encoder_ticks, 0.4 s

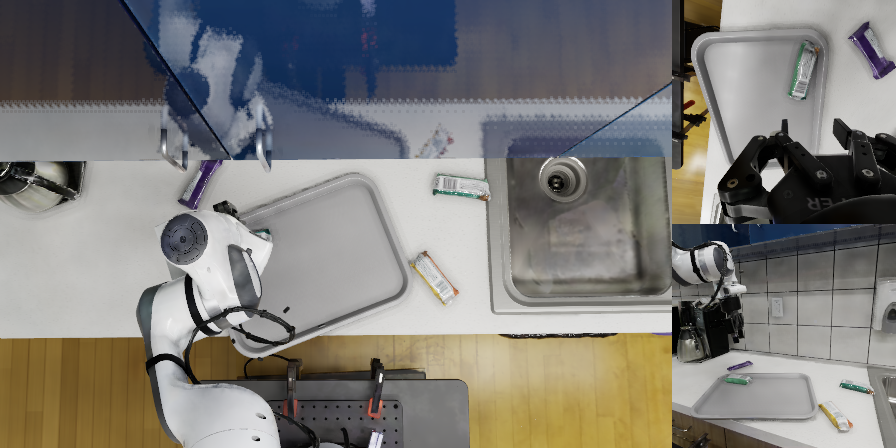R joints -40 -8 60 -136 -2 135 89, 481 150 206, 9 -11 -99, 94 34 5, 61. Camera 360 -14 1414, 12 -1 -99, 0 -100 1
1595,1960,2726,501,2021,3585,3060,61

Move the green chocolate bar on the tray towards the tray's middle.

1682,2321,2600,546,1684,3688,3420,61
